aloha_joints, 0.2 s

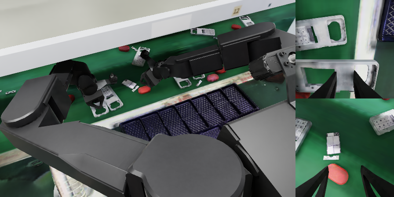R joints -70 12 103 -73 -91 -32 21, 574 29 67, 57 35 -74, 51 -86 -1, 56. L joints 69 -36 -83 55 52 -66 -51, 507 260 74, -3 -15 -99, -100 -5 4, 26. Camera -59 288 747, 59 -25 -77, -39 -92 0
[1.201, -0.634, -1.440, 0.959, 0.903, -1.144, -0.890, 0.26, -1.215, 0.215, 1.799, -1.267, -1.582, -0.554, 0.374, 0.56]

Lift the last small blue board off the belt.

[1.201, -0.587, -1.426, 0.840, 0.850, -1.085, -0.855, 0.21, -1.220, 0.196, 1.816, -1.266, -1.557, -0.543, 0.367, 0.58]
